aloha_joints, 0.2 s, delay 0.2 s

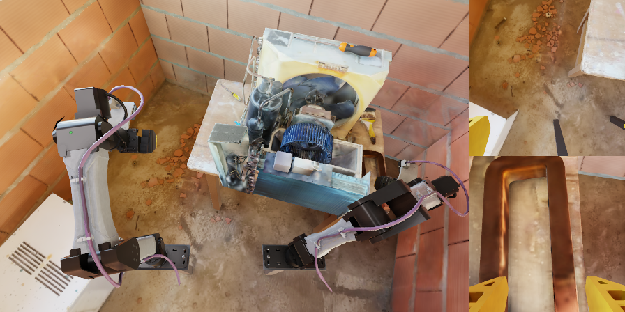R joints -67 109 74 -32 -34 -49, 244 -583 73, 63 -8 -77, -18 -98 -5, 52. L joints 12 76 97 -83 7 12, 276 265 306, 49 -3 -87, -5 -100 0, 93. Camera -100 -20 916, 47 -1 -88, 0 -100 1
[0.204, 1.334, 1.698, -1.442, 0.123, 0.213, 1.00, -1.175, 1.907, 1.284, -0.566, -0.586, -0.858, 0.56]

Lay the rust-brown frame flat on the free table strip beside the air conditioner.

[0.204, 1.334, 1.698, -1.442, 0.123, 0.213, 1.00, -1.205, 1.964, 1.262, -0.458, -0.669, -0.921, 0.56]
